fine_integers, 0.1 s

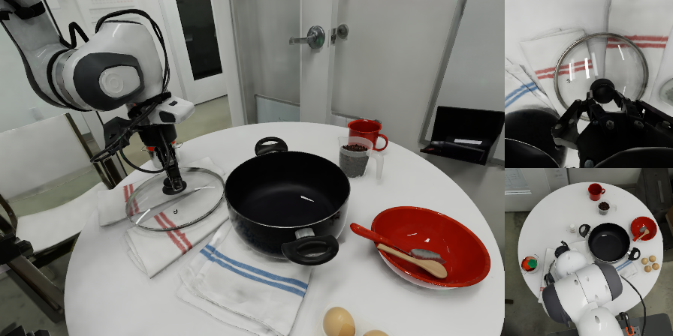R 507 126 62, -2 1 -100, 28 96 0, 46. Camera 319 -385 403, 55 63 -55, 70 -70 -11
50696,12613,6217,-4340,-30909,-85,4561

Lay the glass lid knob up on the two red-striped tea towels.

51057,12713,4580,-4307,-31078,27,1382
